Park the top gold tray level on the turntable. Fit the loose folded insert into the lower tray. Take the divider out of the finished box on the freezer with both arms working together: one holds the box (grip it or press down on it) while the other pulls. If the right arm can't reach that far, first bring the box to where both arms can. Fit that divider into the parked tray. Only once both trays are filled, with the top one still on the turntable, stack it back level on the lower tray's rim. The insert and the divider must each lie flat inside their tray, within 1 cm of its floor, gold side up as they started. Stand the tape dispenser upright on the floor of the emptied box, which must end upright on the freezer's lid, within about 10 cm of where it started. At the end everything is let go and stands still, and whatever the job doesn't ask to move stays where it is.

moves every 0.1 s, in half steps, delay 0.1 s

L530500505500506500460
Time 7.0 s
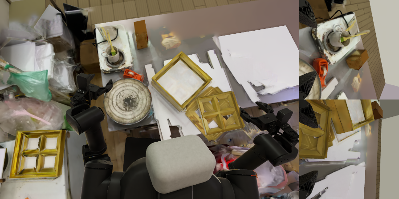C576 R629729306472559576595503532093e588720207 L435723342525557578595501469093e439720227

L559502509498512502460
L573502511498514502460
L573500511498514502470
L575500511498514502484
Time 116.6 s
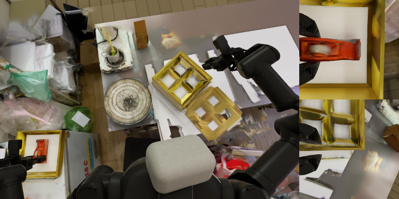C576 R576729362467588533572500569022e623650267 L341763231500599517600500503047e398665173

L500514500
L502508500
L500504502
hold
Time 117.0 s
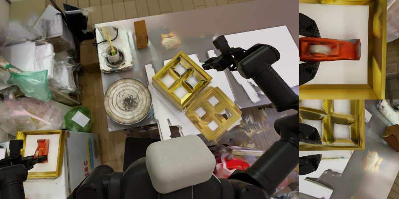C576 R576729362467588533572500569022e623650267 L340765231500599517600500503047e398666173

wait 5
L500500500500500500518
L502500500500500500518
L502500500500500500516
L502500500500500500508
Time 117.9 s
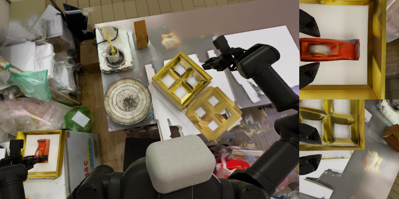C576 R576729362467588533572500569022e623650267 L340765231499599517600500503059e398666173

hold
hold
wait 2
L501464492
L499428486
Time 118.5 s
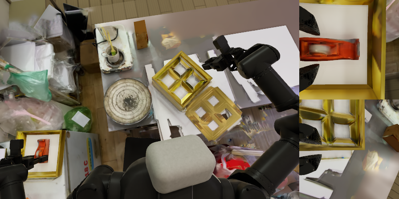C576 R576729362467588533572500569022e623650267 L341764231500599517600500503064e398665173

L495408484
L497406484
L497406484
L497408484
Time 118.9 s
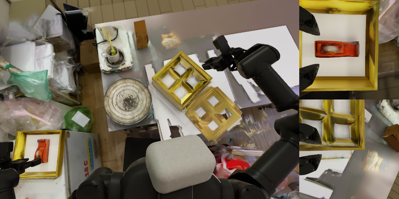C576 R576729362467588533572500569022e623650267 L341747228500599517600500503064e400657168

L497444490
L498480496
hold
hold
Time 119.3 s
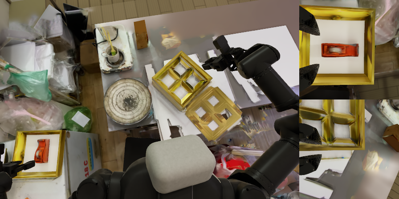C576 R576729362467588533572500569022e623650267 L340738227499599517600500503064e401652166

hold
hold
hold
hold
